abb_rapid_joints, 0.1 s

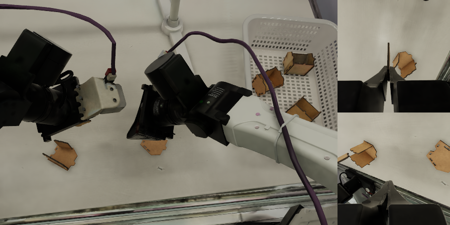R joints 47 92 60 -23 -13 58, 216 25 109, 20 56 -80, -5 -81 -58, 0. L joints -34 75 62 -53 11 38, 227 143 146, 22 -38 -90, -95 -30 -11, 2. Camera 21 5 719, 37 -9 -93, -2 -100 9
T_ROB_R: MoveAbsJ [46.7,92.4,60.5,-23.1,-13.4,57.6], vmax, fine, tool0;
T_ROB_R: g_MoveTo 0.0;
T_ROB_L: MoveAbsJ [-34.0,74.9,61.6,-53.1,10.7,37.9], vmax, fine, tool0;
T_ROB_L: g_MoveTo 2.3;

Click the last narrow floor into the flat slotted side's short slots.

T_ROB_R: MoveAbsJ [50.7,89.8,55.0,-7.8,-11.3,47.5], vmax, fine, tool0;
T_ROB_L: MoveAbsJ [-30.1,78.4,64.9,-61.9,8.5,29.0], vmax, fine, tool0;
T_ROB_L: g_MoveTo 0.0;
